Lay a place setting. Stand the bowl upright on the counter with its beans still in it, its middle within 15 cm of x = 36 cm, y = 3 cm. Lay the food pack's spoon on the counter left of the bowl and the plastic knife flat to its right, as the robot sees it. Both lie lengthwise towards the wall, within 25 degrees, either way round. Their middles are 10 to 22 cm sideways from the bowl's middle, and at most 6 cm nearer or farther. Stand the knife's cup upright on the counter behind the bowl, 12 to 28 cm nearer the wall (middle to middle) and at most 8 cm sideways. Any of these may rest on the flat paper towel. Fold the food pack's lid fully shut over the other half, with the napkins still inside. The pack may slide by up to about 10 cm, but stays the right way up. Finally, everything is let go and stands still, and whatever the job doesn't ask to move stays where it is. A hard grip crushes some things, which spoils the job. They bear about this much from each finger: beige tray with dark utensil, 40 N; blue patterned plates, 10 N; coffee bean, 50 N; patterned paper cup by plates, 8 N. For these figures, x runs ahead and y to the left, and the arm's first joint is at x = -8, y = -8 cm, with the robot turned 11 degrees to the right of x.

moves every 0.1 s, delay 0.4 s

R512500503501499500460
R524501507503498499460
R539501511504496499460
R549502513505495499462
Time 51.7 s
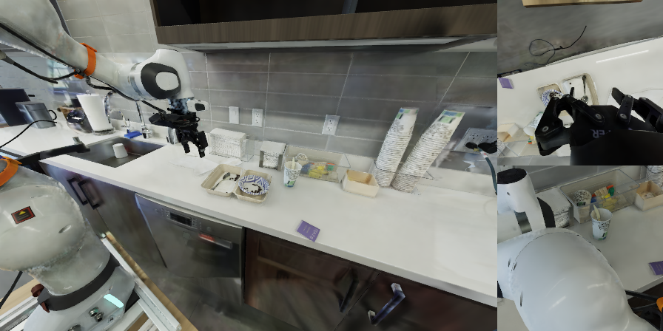C529 R446573397509600501417507555088e386478293

R554502515505494499472
R556502517504494498481
R556501518504494498491
R556501519504494498500
R543500515503495498500
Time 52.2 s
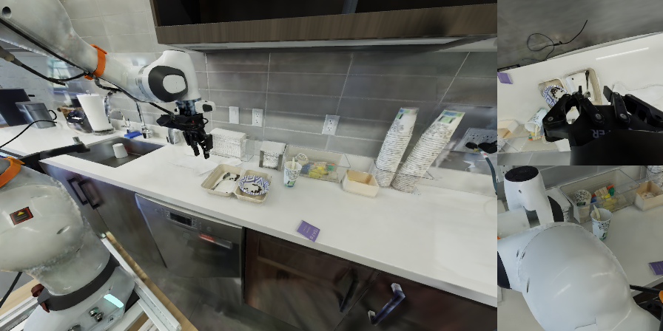C529 R455573398510599506416505554050e388478295

R543500515503495499500
R544500516504495499500
R549499518505494499500
R540499516505496499500
R542500517505496500500
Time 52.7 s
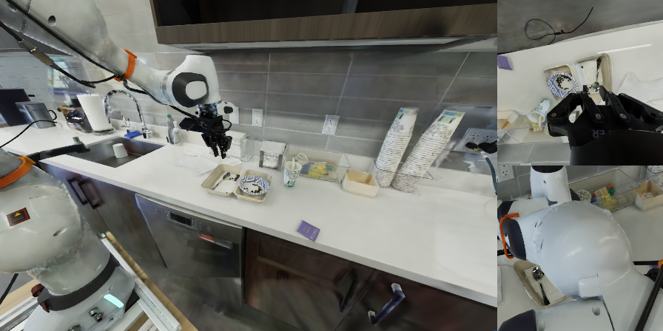C529 R472574402511599512413504549036e396476303

R544500518505495499500
R549500519506494499500
R541500516505496499500
R543501517505496500500
R545500518505495499500
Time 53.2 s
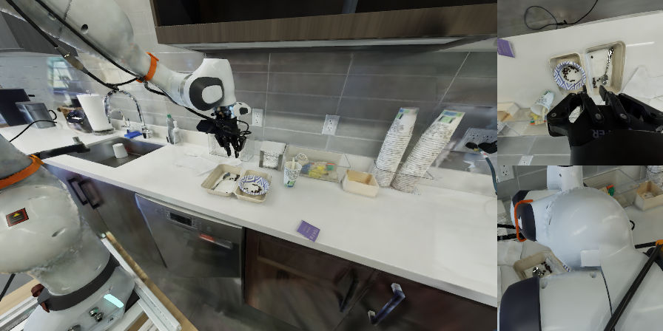C529 R486574406512598517411503545036e402477309

R550499520506494499500
R542499516505496499500
R544500517505496499500
R546500518505495499500
R551500520506494498500
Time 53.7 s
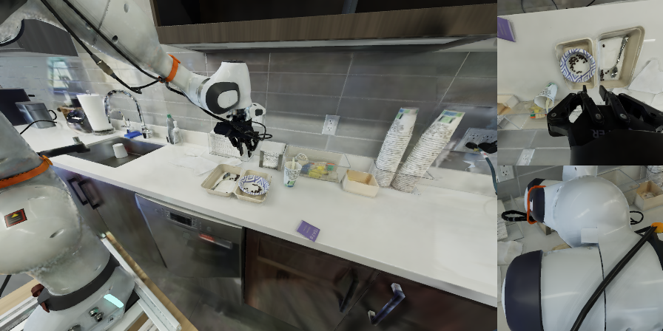C529 R499575410512597523409502541036e409478316

R543500516505496498500
R546501516505496498500
R547500518505495498500
R552499520506494498500
R544499516505496499500
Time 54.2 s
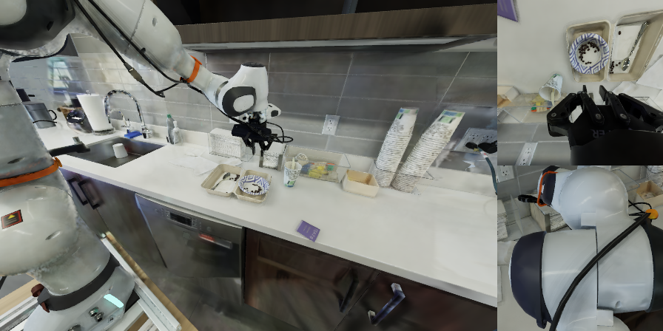C529 R513575414512595528407501536036e417481323

R545500516505495499500
R545500517505495499500
R549499519506494500500
R539498517504495500500
R539499517504495500500
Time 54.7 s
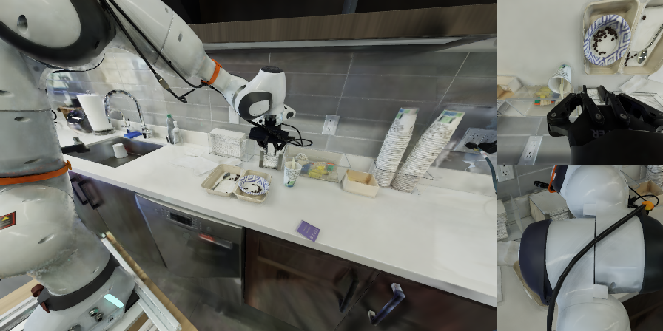C529 R528576418513593534406501533036e425485330

R536499518505495500500
R535498518505494500500
R532498516505495500500
R528497514504495500500
R524497513504496500500
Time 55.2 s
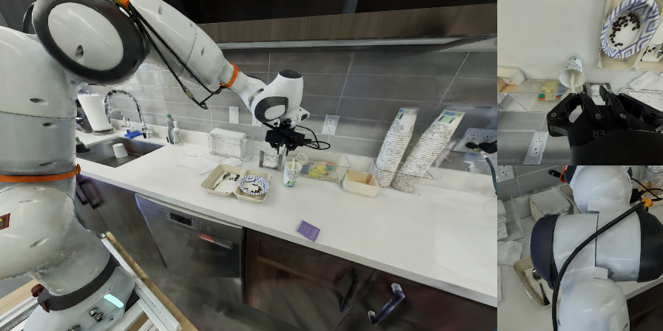C529 R542577421513591538404501529036e434491335

R519496513504496501500
R516496512504497501500
R515496510503497501500
R514496509503497500500
R514496509503497500500
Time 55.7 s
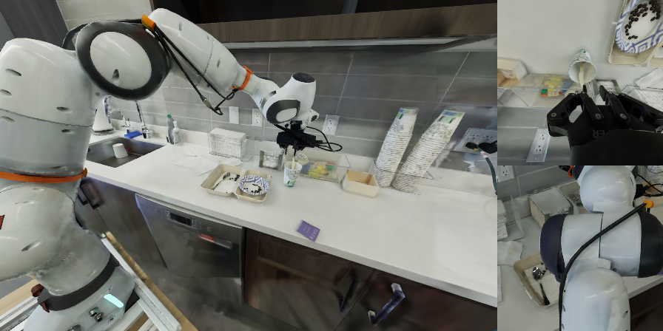C529 R551578424512590542403501526036e441497338

R512496509503497500500
R508496508503497501500
R506496507503497501500
R504496506502498501500
R503496505502498501500
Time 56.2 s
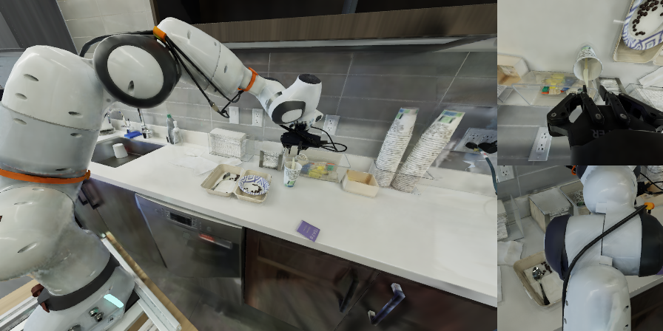C529 R555578425512589543403501525036e444500339

R502496505502498501500
R502496504
R502498502
R501499501
R500500501
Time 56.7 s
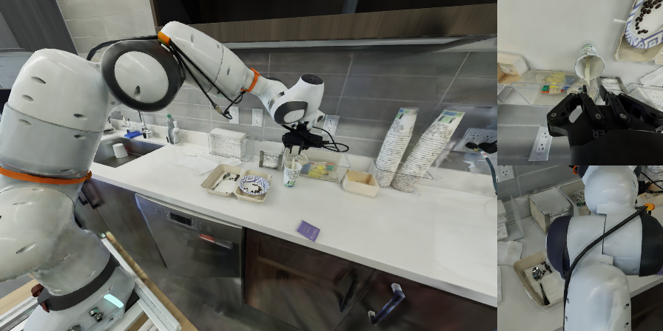C529 R557577426511589544403501524036e446502340

hold
hold
hold
hold
hold
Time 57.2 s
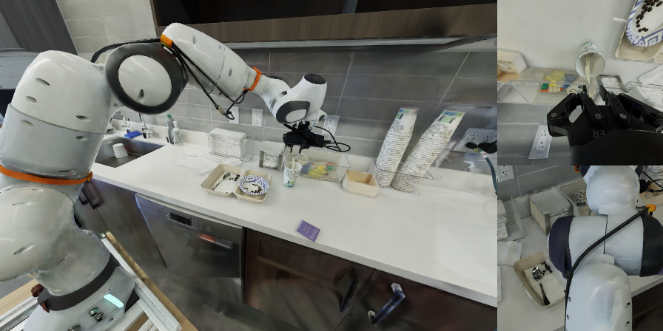C529 R557577427510588545403500522036e447503340

R502507503500499500500
R504513507500498500500
R505520510
R506524513
R506519510
R507516510
R508513510
R508511510
R507508508
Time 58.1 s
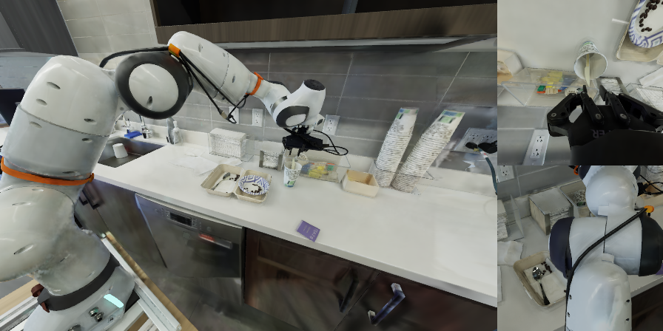C529 R557582429508589545402499521036e449506341

R507507507
R507507507
R507507507
R507508508
R506508508
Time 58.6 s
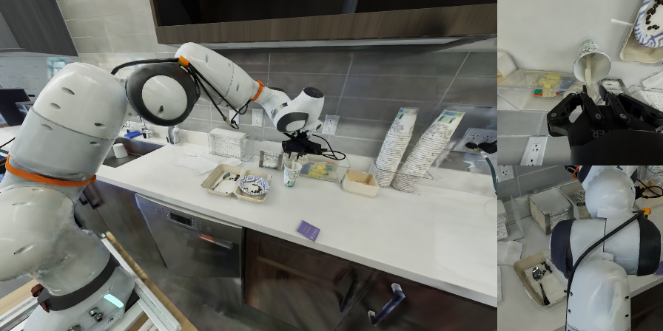C529 R558587432507589545402498520036e451509343

R506507507
R506504506
R506502504
R505500504
R505499503
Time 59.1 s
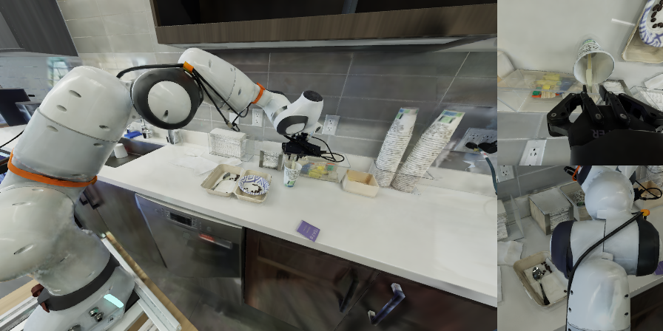C529 R558590433507589545402498520036e452511344

R505500503
R504500503
R503501503
R502501502
hold
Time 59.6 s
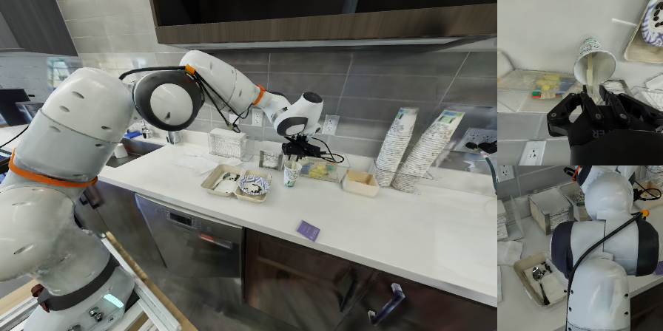C529 R558590434507589545402498520036e452512344

hold
hold
hold
R499499500500500500464
R499499499500500500464
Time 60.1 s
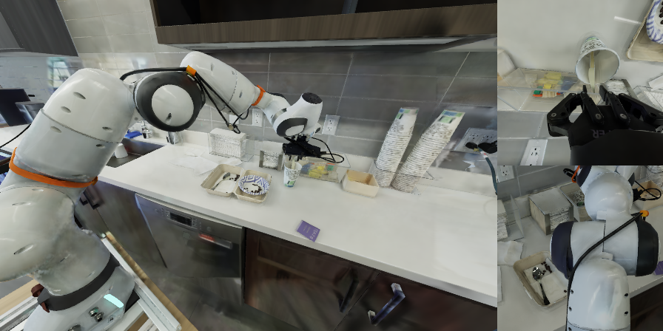C529 R560591434509588546402500521036e452512345

R500499499500500500468
R500500499500500500477
R500500499500500500487
R500500499500500500492
R500500499500500500492
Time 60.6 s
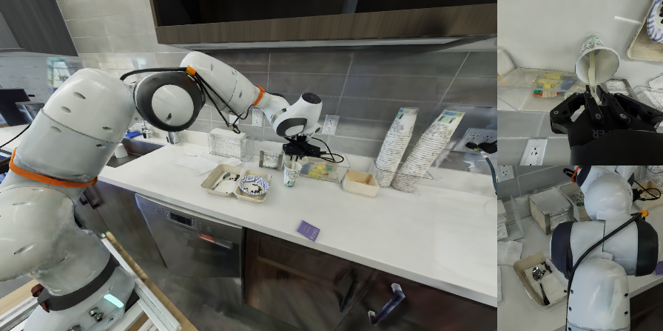C529 R559591435509588546402500521018e452512345

R500500499500500500492
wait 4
R500490499
R500480499
R499465499
R498453497
R496445496
R495441494498500502492
R495442493497500502492
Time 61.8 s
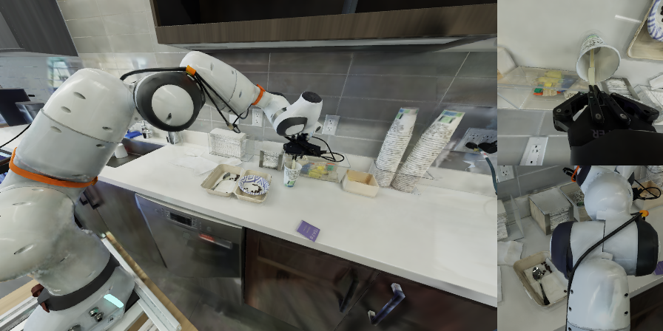C529 R560589435510588547402500521008e452512344

R496445492496501502492
R497454492496501502492
R498461492496502502492
R499477493496502502492
R500489492496502502492
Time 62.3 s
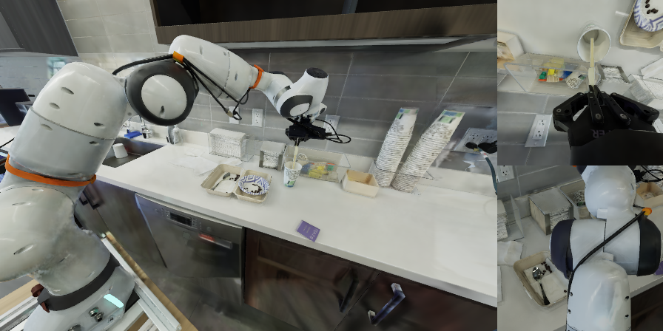C529 R560569436510587549402501519008e451509343

R500498493496502501492
R500502493496502501492
R500503493496502501492
R500503493496502501492
R500502494497501501492
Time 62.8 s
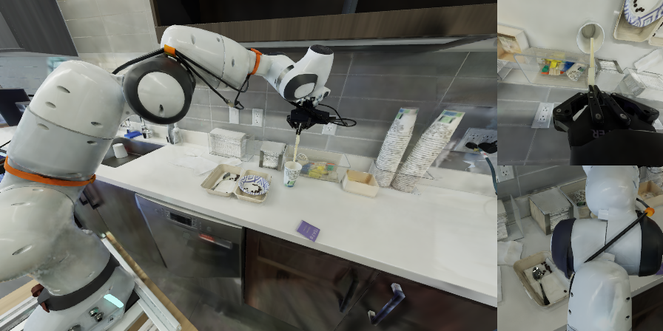C529 R559556436510586549402500519008e450508342

R500501496
R500499498
hold
hold
hold
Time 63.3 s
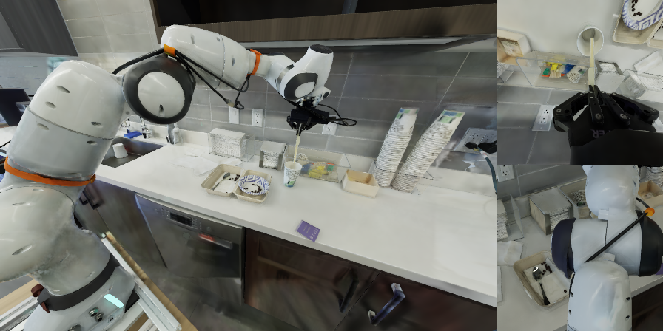C529 R559557435510588547402500520008e450508342

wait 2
R489505499498500501492
R477510498497500501492
R464515496496501501492
R452517494495501502492
R447516491495502501492
R443514487495502501492
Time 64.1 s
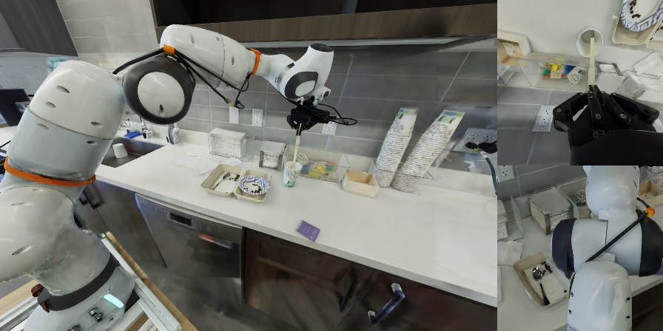C529 R559557434509589546402500520008e450507342

R442515484495502501492
R440516483495502501492
R453512484496502500492
R453512484496502500492
R451513485496502500492
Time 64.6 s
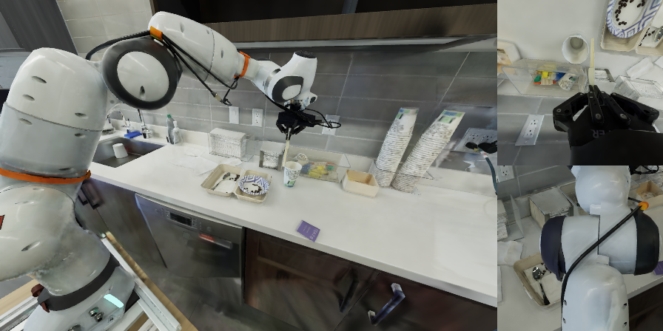C529 R546564435507591540402498521008e443500341

R447515485495502500492
R456512487496501499492
R454512488495501500492
R452512488495502500492
R447514489494502501492
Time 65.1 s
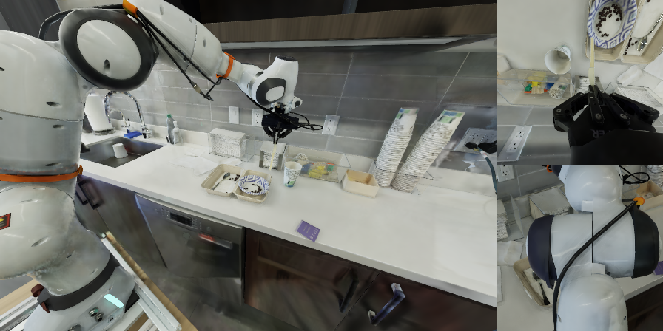C529 R532569433505594533403497522008e434493338

R457510490496501500492
R455510491495501500492
R453510491493502500492
R447512491492502501492
R454509492494501501492
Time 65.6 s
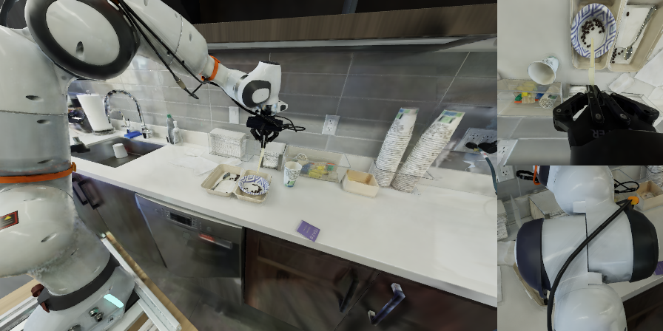C529 R517574431503597526403497524008e427488336

R451509492493501502492
R450509491491501503492
R444510491489502504492
R454508493492501503492
R453508494492501502492
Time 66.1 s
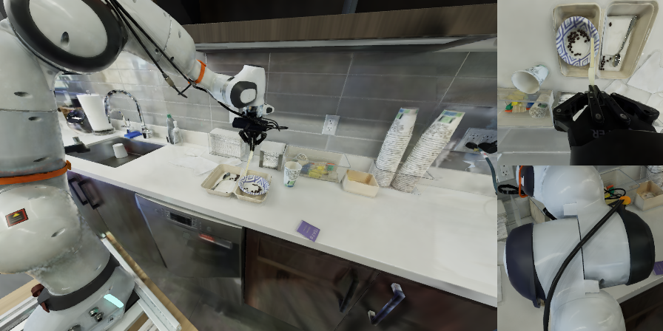C529 R504578431503599517404498526008e422486335

R451509493491501503492
R445510492489501503492
R454507493492501503492
R454508494491501502492
R452509493490501503492
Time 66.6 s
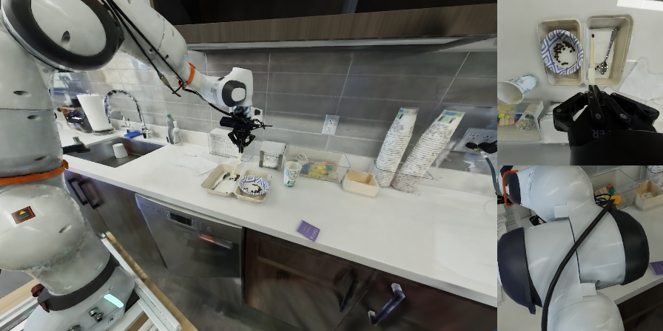C529 R490581431499600505404498529008e419485336

R447511493489501503492
R457509495492501503492
R457511496491501503492
R456513496490501503492
R451515496488501503492
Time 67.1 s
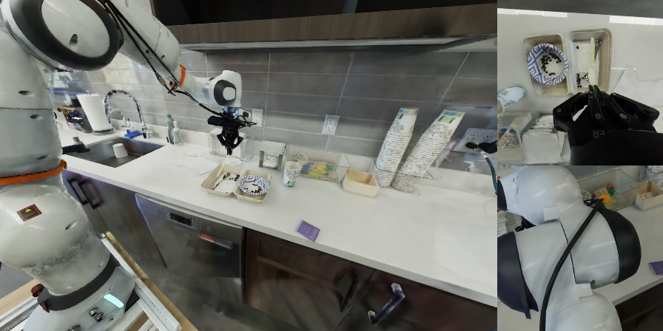C529 R475584430495600492405498532008e417485337

R460512499491500502492
R459512501491500503492
R458513501490501503492
R453514500488501504492
R463512502491501503492
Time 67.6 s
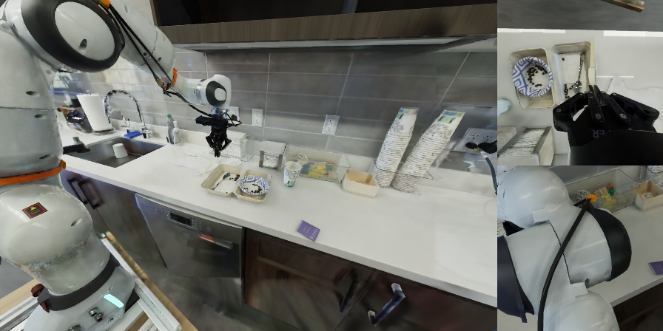C529 R460587429491598480406498534008e415486340

R464518503492501503492
R465524502492501503492
R466526501492501504492
R468534501493501504492
R472539502494501503492
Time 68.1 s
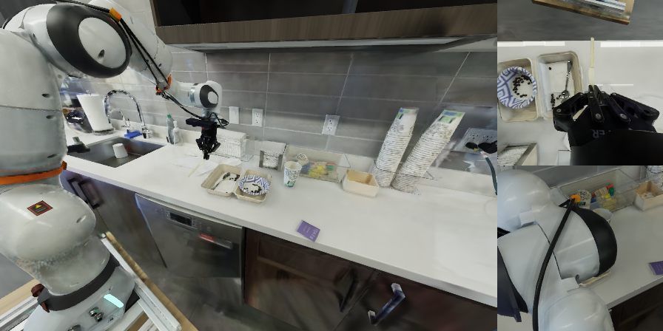C529 R447592429488594469407500536008e414488345

R477533502496500503492
R483533503
R487530504
R490528504
R490523504
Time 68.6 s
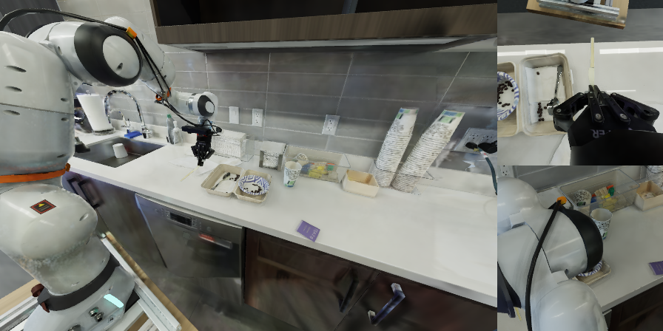C529 R438602428485591460407502537008e414492351

R490520503
R490517502
R490515501
R490515501
R490514500
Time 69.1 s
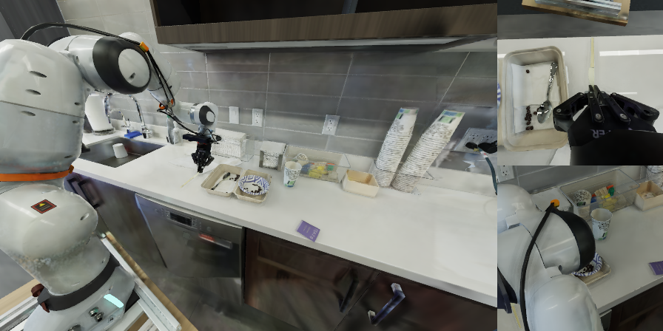C529 R437612429485589458407501537008e416496355

R490514500
R490514500
R490511499
R490508499
R490506499
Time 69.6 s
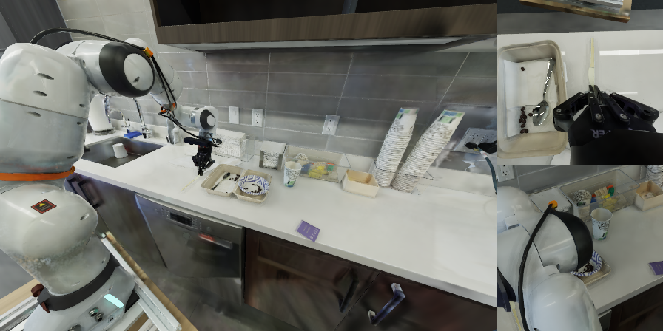C529 R437616429484589458407501537008e416498357

R490504499
R490504499
R490504499
R490503498
R492501498
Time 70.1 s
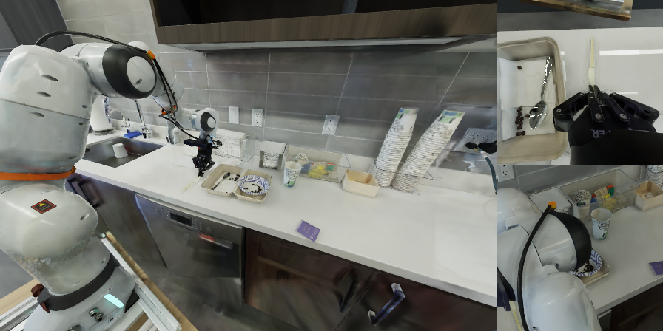C529 R437618430484589458407501537008e417499358

R494499498
R497497498
R499496499
R499497499
R500497499
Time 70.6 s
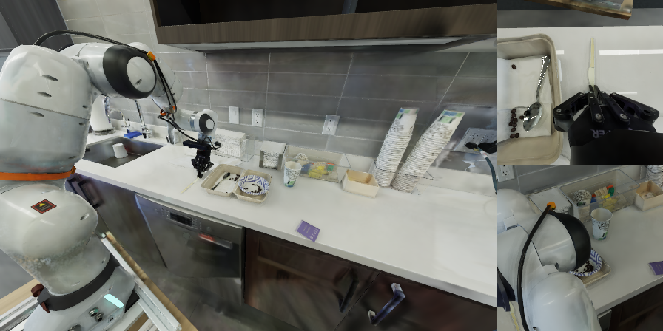C529 R435620430484590459407501537008e416498358

hold
hold
hold
hold
hold
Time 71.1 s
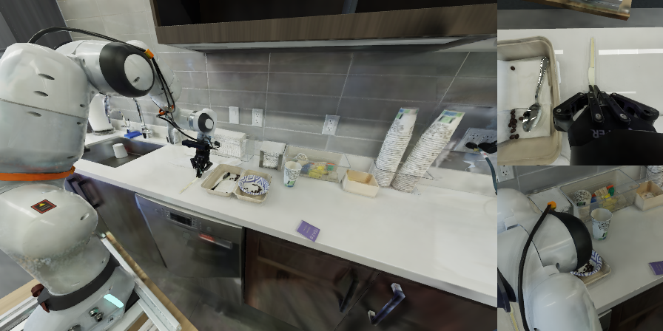C529 R434619429484590460407500537008e416498357

R502494503500501500540
R504487506500501500540
R505470509500500500540
R506455511500500500540
R507441507500500500540
R509433503501500500540
